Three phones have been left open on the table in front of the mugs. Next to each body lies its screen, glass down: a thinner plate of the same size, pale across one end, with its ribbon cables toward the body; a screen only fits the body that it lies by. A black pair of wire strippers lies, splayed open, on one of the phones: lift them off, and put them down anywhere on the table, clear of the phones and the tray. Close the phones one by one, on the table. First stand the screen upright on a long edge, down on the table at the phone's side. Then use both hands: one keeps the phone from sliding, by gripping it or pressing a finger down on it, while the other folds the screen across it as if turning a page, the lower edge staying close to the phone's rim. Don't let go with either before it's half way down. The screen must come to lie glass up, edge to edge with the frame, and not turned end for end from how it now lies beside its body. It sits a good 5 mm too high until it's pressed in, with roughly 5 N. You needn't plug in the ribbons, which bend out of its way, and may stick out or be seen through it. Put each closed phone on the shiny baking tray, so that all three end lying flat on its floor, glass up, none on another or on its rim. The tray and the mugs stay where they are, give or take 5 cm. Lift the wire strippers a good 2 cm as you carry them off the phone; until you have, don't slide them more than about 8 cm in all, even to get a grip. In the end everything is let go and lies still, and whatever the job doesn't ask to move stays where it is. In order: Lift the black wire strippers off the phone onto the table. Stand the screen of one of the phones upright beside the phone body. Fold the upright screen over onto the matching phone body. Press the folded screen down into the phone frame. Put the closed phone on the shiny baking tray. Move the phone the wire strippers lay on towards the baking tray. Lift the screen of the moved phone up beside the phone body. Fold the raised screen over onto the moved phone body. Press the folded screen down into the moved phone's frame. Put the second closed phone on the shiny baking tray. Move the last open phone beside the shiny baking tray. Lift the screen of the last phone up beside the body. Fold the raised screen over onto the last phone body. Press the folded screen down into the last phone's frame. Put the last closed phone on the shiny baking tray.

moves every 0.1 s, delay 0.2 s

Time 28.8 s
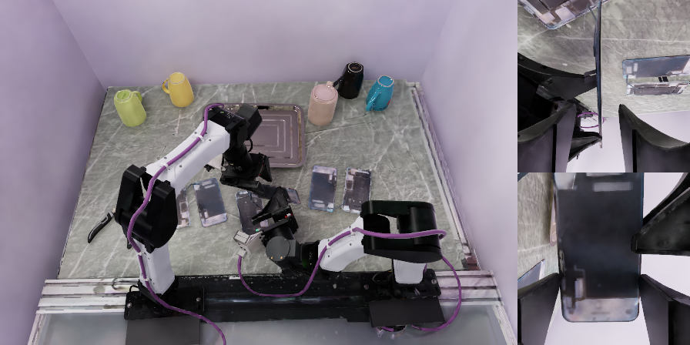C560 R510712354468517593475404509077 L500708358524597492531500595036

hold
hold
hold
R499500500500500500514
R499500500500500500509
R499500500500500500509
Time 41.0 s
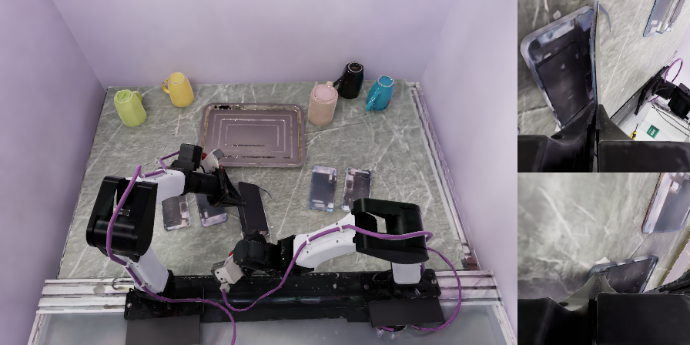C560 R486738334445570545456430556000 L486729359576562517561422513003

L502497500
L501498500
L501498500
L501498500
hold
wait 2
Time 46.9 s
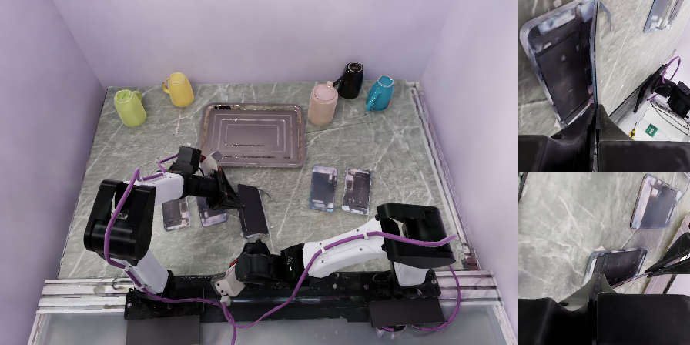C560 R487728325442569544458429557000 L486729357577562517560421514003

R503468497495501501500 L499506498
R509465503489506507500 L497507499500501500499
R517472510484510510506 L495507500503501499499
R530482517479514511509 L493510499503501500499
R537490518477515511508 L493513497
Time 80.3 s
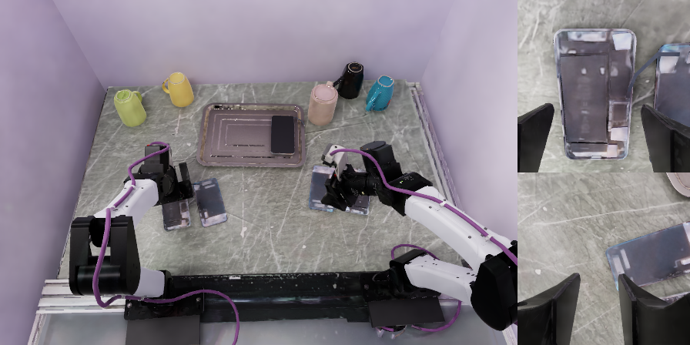C560 R540712356429563532546507589039 L432733365490587547597498524085

L500511496495500500500
L500511496495500500500
L500512496495500500500
L500512496495500500500
L500511496495500500500
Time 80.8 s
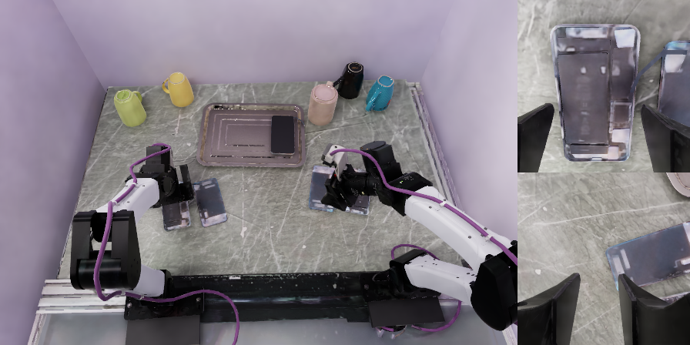C560 R540712356429563532546507589039 L432735364490589544597499524085

L500509497496500500500
L500506498
L500504499
L500503499
L500503499
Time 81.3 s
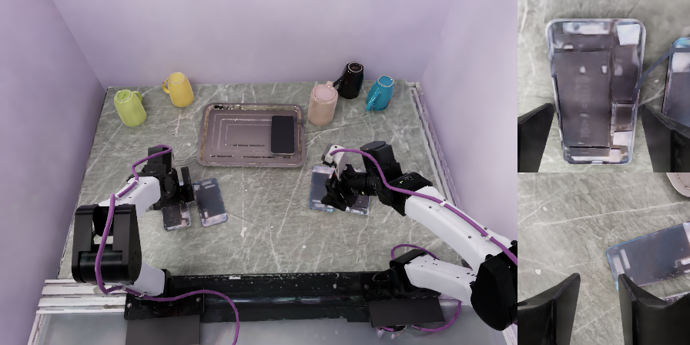C560 R540712356429563532546507589039 L432738363490591541597500524085

L500503499
hold
hold
hold
hold
L500499500500500500460
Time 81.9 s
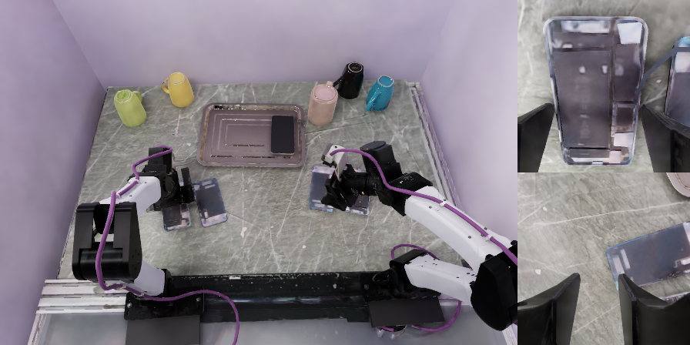C560 R540712356429563532546507589039 L432739363490591540597500524085

L500499500500500500460
L500499500500500500460
L500499500500500500460
L500499500500500500460
L500488505505500500490
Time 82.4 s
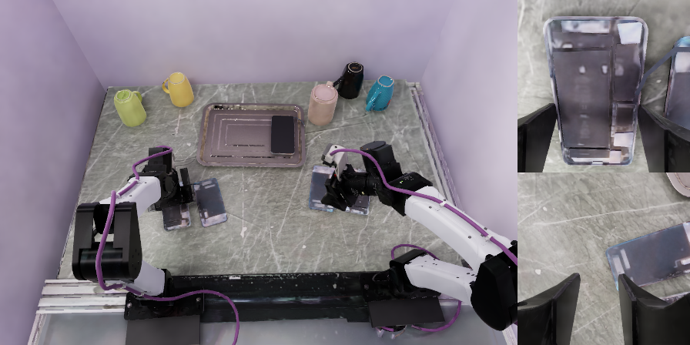C560 R540712356429563532546507589039 L432739363490591540597500524078

L500477509509500500490
L500468512513500500490
L500460514516500500490
L499459511516495500490
L498462506515491500490
L512467505512488499490
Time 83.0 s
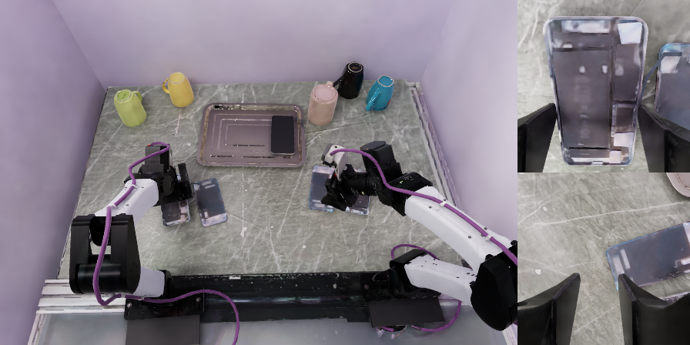C560 R540712356429563532546507589039 L432732365490587548597498524078

L526471505510487498490
L533476505508489497490
L537483504505489496490
L536487504503488496490
L539493502501488496490
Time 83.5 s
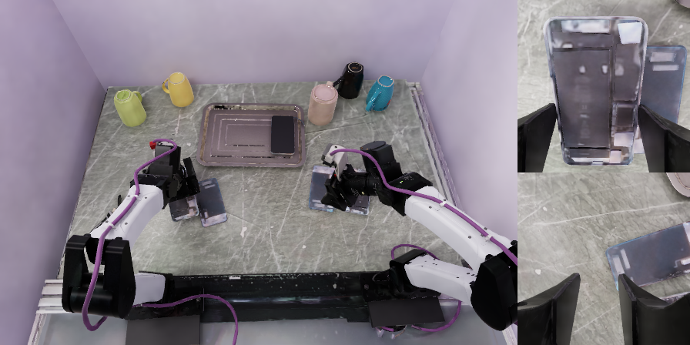C560 R540712356429563532546507589039 L440725365487582555595494530078

L528496502501491497490
L528497500501491497490
L530493501502490497490
L539492502502490497490
L547492501502491496490
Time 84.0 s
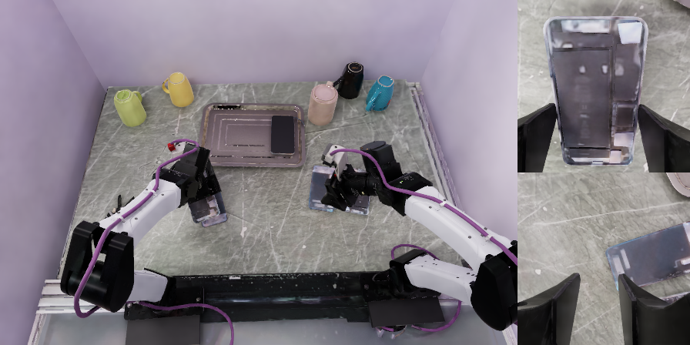C560 R540712356429563532546507589039 L453725364487584553593491536078

L545492500501490496490
L541493499501489496490
L541493499501489496490
L542493498501490496490
L542493498501490497490
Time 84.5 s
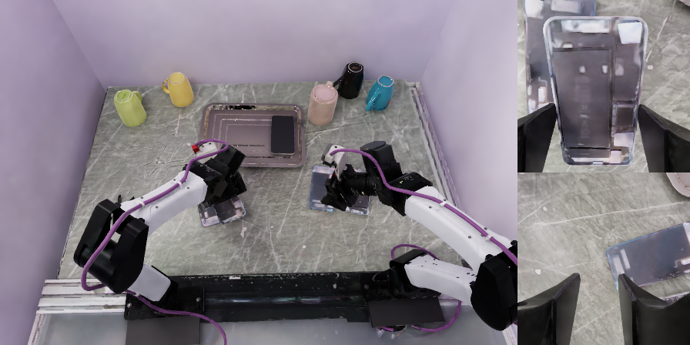C560 R540712356429563532546507589039 L472725363489586550591488540078

L542494498501491497490
L542495499501492498490
L539495499501493499490
L534504499500494501490
L527512498499495504490
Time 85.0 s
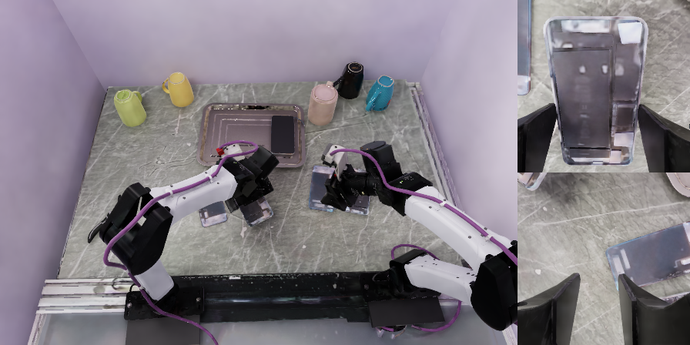C560 R540712356429563532546507589039 L490725361491588547588485544078

L514512498499495505490
L503515499498496507490
L496513500499496507490
L495511501499497507490
L494511500499498506490
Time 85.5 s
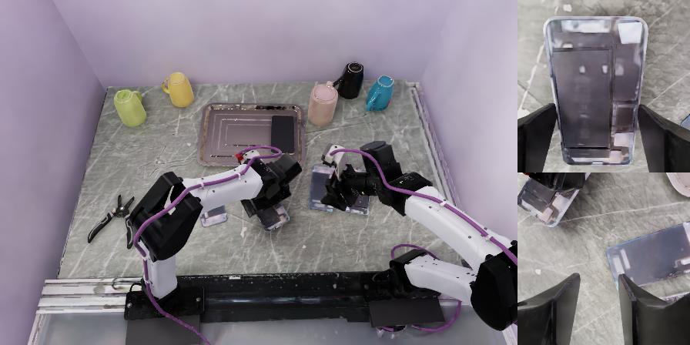C560 R540712356429563532546507589039 L500732359488590543588489547078

L493507499499499505490
L494504499499499504490
L495502499500500504490
L494504497499500504490
L493505496498500504490
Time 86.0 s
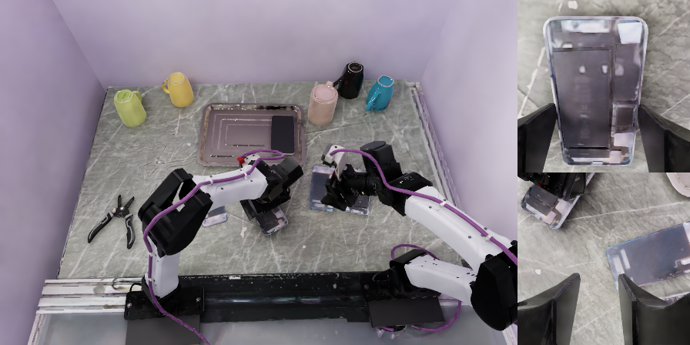C560 R540712356429563532546507589039 L499737359484591539588495548078

L492506496498500504490
L491507495497500505490
L492506495497500504490
L492504495498500504490
L493502496498500503490
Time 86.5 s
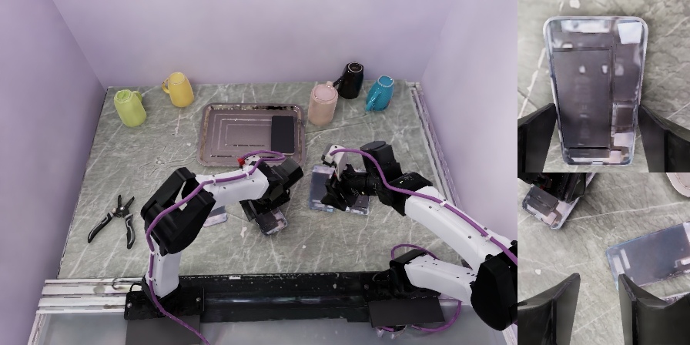C560 R540712356429563532546507589039 L499738358483591538588497548078

L493502496498500503490
L493502496498500503490
L493502496498500503490
L493502496498500503490
L493502496498500503490
L494502497499500503490
L496501498
L497501499
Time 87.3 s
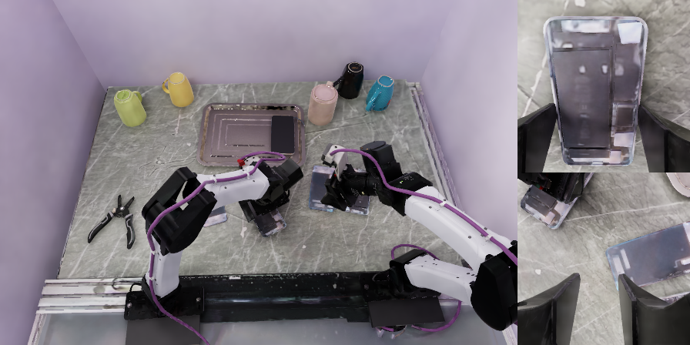C560 R540712356429563532546507589039 L498739358481591537588499548078

L497501499
L498501500
hold
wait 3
R494490508496505505500 L499500500500500500514
R487481515491510511500 L499500500500500500509
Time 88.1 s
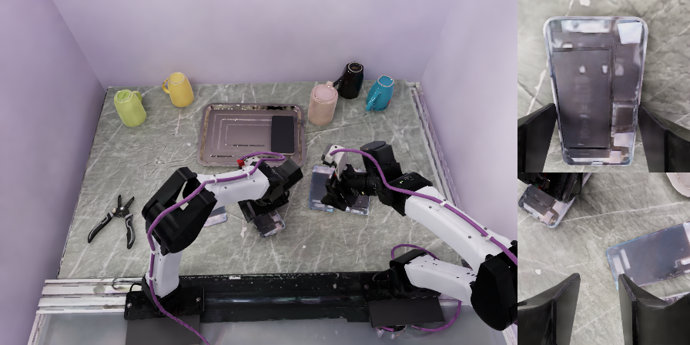C560 R540712356429563532546507589039 L497739357480591536588500548078

R483474522487514515500 L499500500500500500509
R479469527486516517500
R480469528486516517500 L501498502
R481471526485516517500 L501498502
R483475524485515516500 L509485506504500495500
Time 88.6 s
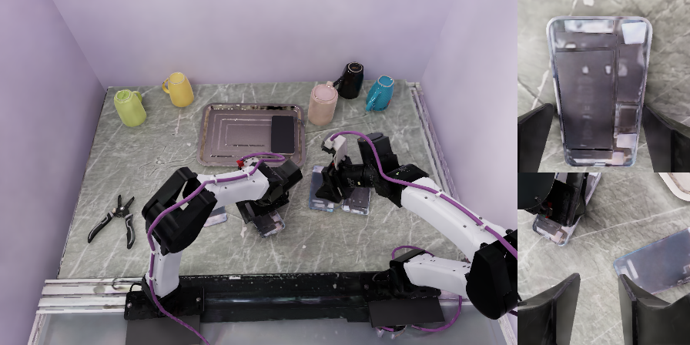C560 R536708360427560532554523581039 L497740357480591536588501548085

R484477523485515516500 L516473511508500490500
R488481520489511513500 L518470512508501489500
R487481521489512513500 L519465512509501488500
R487481522488512514500 L518463511509501488500
R485481524487514515500 L514466507507502490500
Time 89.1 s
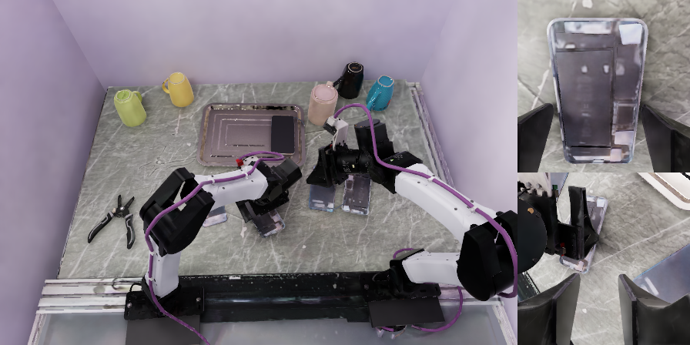C560 R531703366424556533562545564039 L497737357481591538588498548085

R485481526486515516500 L510467503505503492500
R486483525487514515500 L507459507504508491500
R487484525488512514500 L505451512503512490500
R490485520493508510500 L506456512502510491500
R494487515497505507500 L497464517501510491500
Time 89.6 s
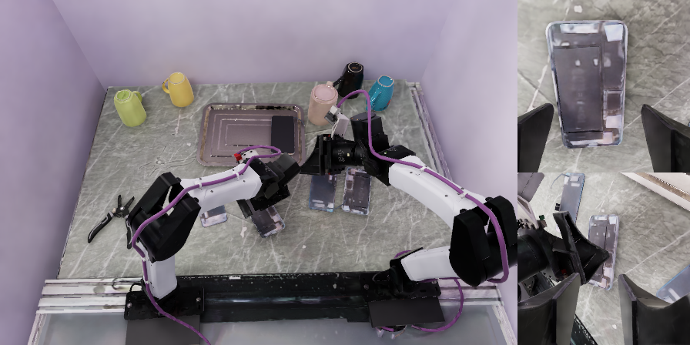C560 R526701371423553535563563544039 L498730359487590542589491545085

R497488510500503505500 L488475519501510492500
R498490508501502503500 L478483521501511492500
R499491508501501503500 L471485522501511493500
R499492507 L473487522502513493500
R500493507 L476487523502514493500
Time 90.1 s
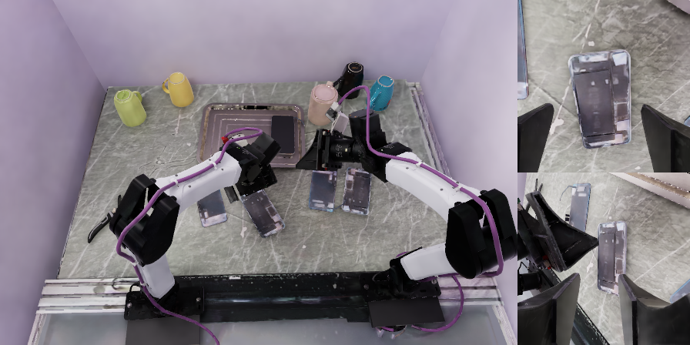C560 R525701373422552535562569536039 L488723366492590542591490540085

R500493507501501502500 L487488518503513493500
R500494507 L487490518503512493500
R500494507 L485493519503511493500
R501495506 L478495522502510494500
R501495506 L481495521503508494500
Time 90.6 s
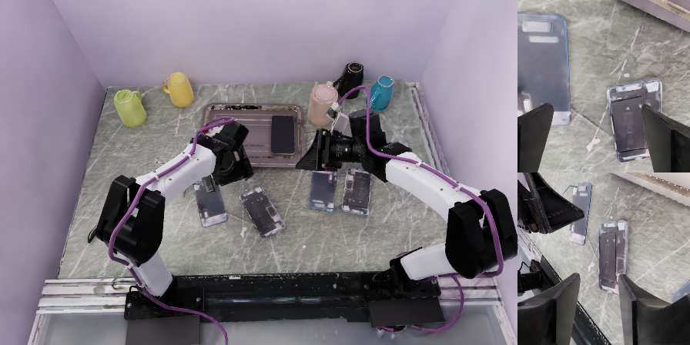C560 R525701373422551535562570536039 L474723372495592539594491533085

R501496505501501501500 L482499519501507495500
R501497505500501501500 L484504517499507495500
R502498504 L482508516497506496500
R502498504 L485508516497505496500
R502499504 L496508511497505497500
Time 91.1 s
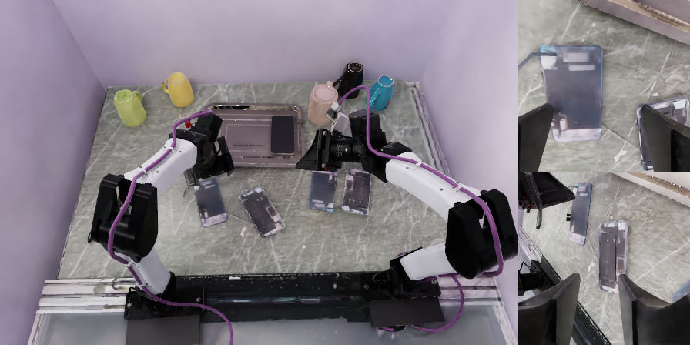C560 R525701373422551535562570536039 L461725377496593536595492531085

R502499503499501500500 L506506508498505496500
R502499503 L510505506498504496500
R502499503 L510504505498503496500
R502499503 L509503505498502496500
R502499503 L509502506499502496500
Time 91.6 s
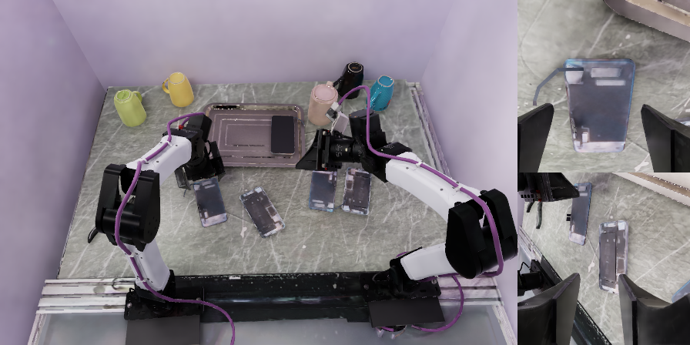C560 R525701373422552535562570535039 L454731376493596527595498530085

R501499502 L508501507500502496500
L508500508500502496500
L508500507500502496500
L508499507500501496500
L509497509501501495500
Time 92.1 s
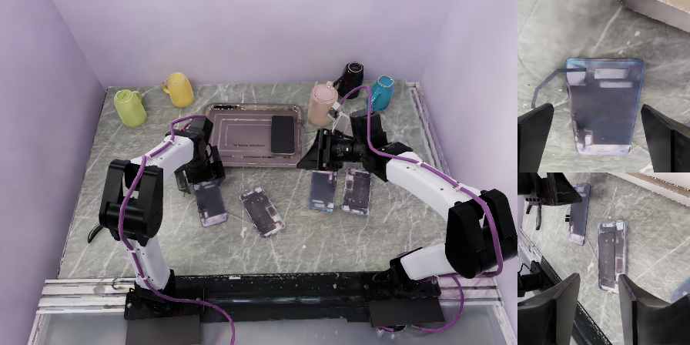C560 R525701373422552535562570534039 L454735375492597522595501530085

L509495510502501495500
L509493511503501495500
L510493511503501495500
L510492511503501495500
L509493510503501495500
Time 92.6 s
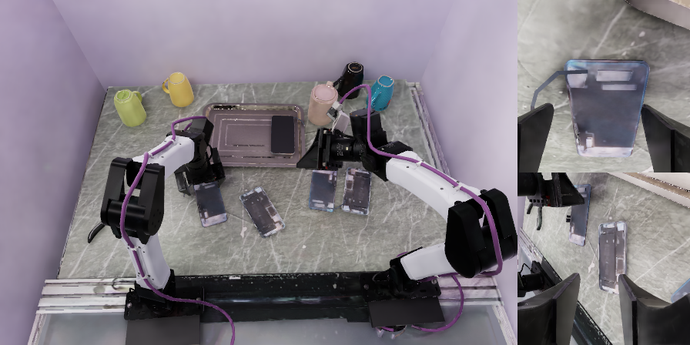C560 R525700373422552535562570534039 L454736374492597521595502530085

L507496506502501496500
L504499502
L502500502
L501500502
L500500502
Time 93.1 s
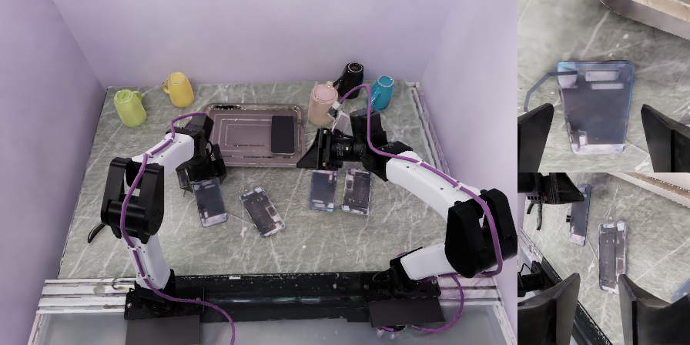C560 R525700373422552535562570534039 L456735376496597522596498529085

L500500502
L500500502
hold
hold
hold
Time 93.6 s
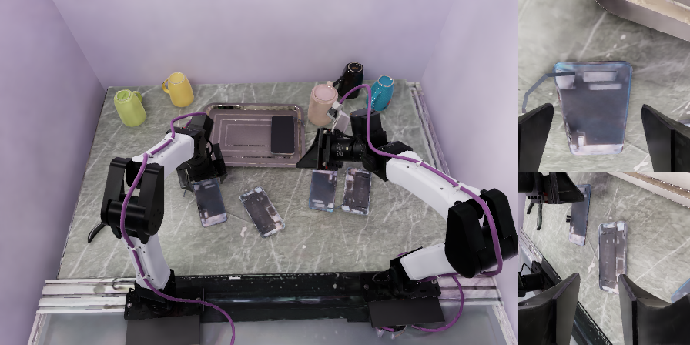C560 R525700373422552535562570534039 L456734376496597523596497529085

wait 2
L499504498498500501500
L499507497
L498510496496500501500
L498512495496500502500
L498513495495500502500
L498512495496500501500
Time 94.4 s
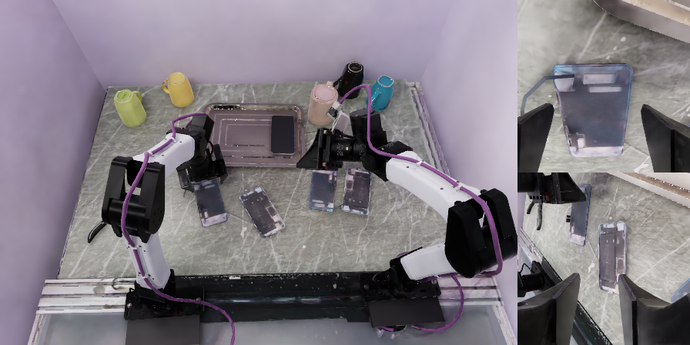C560 R525700373422552535562570534039 L456736376496598522596497529085

L499509496496500501500
L499508496497500501500
L499509496496500501500
L499508496497500501500
L499506497
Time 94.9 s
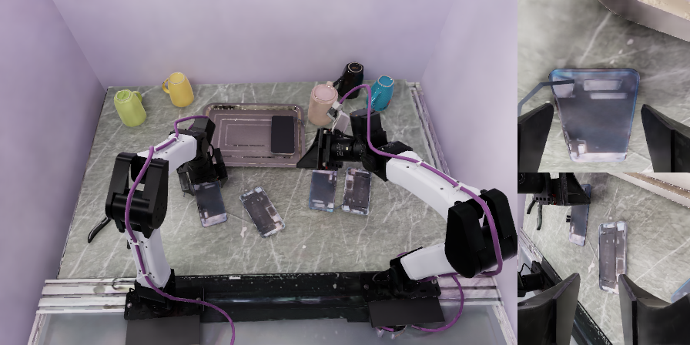C560 R525700373422552535562570534039 L456739375495598518596500529085

L499503498
L499503498
L499503498
L499503498
L499503498
L499503498
L499502498
L499503498
L499502498
L499502498499500501460
L500502498499500501460
L499502498499500501460
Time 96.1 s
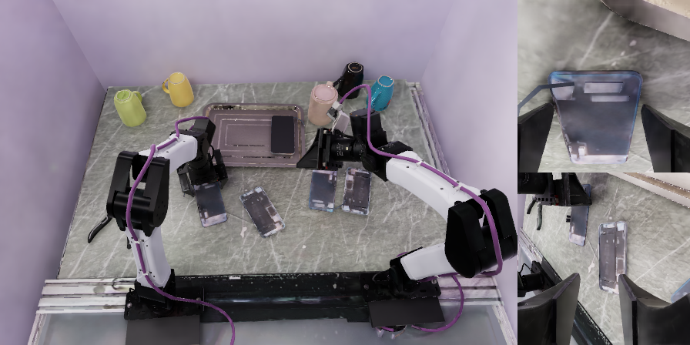C560 R525700373422552535562570534039 L456740375495599516596500529081

L499502498499500501460
L499502498499500501460
L500488503503500500490
L502474509508500499490
L502470510509500498490
L501462508510500498490
L501455506511500498490
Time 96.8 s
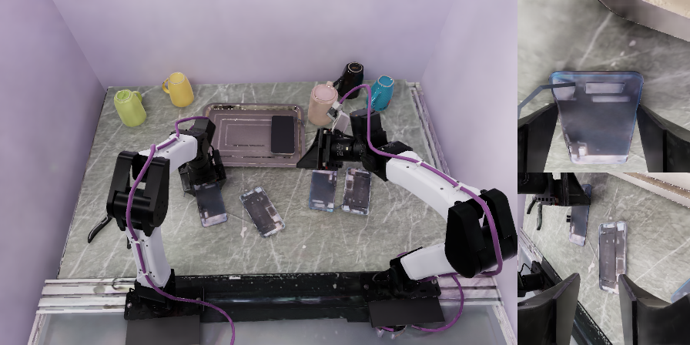C560 R525700373422552535562570534039 L456740375495599516596500529076

L503449504510499497490
L506446502508498495490
L518448503508496490490
L531452504509494485490
L533459502509494485490
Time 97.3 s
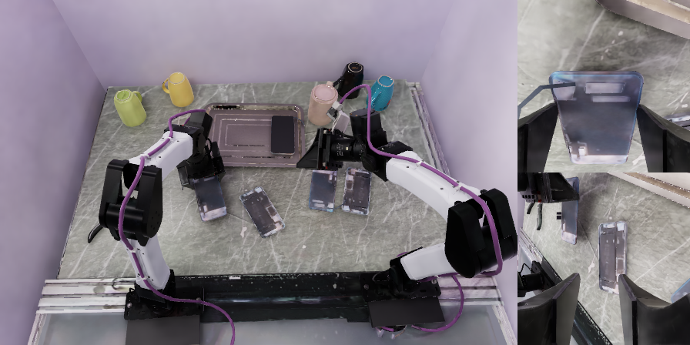C560 R525700373422552535562570534039 L456730377497597524596496529076

L543467500510493481490
L551473499511494477490
L546477499510495478490
L548479498510495476490
L550478499510494475490
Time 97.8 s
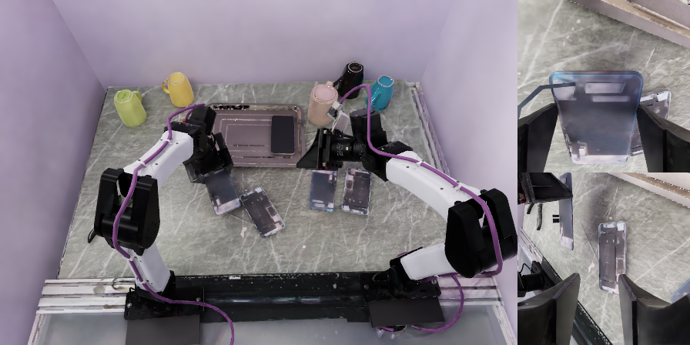C560 R525700373422552535562570534039 L466723378509594531592480533076

L545478500510495478490
L550474499511495476490
L553471501512495473490
L545473501511495476490
L549471500511495474490
